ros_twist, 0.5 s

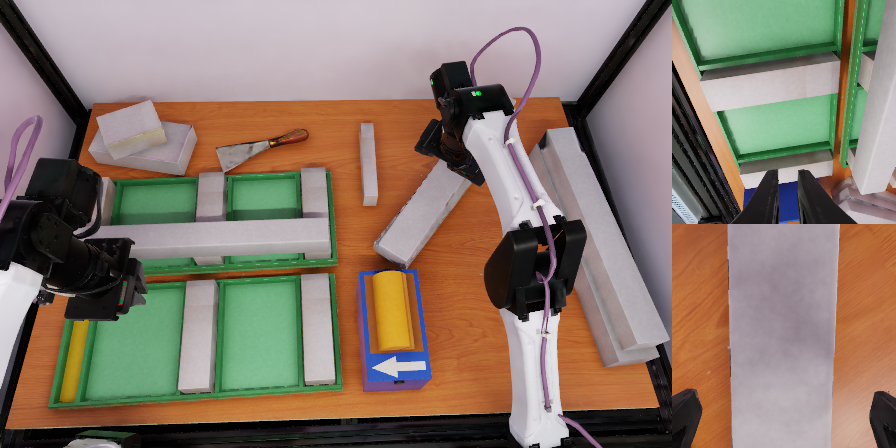R 530 -241 111, 28 -20 -94, -58 -82 0, 88. L 216 263 232, 9 -19 -98, 99 -4 9, 9. Camera -6 1 870, 47 -2 -88, 0 -100 2

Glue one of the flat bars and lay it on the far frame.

right_twist: {linear: {x: 0.004, y: -0.002, z: -0.028}, angular: {x: 0.00, y: 0.00, z: 0.00}}
right_gripper: {position: 0.088}
left_twist: {linear: {x: 0.000, y: 0.000, z: 0.000}, angular: {x: 0.00, y: 0.00, z: 0.00}}
left_gripper: {position: 0.008}
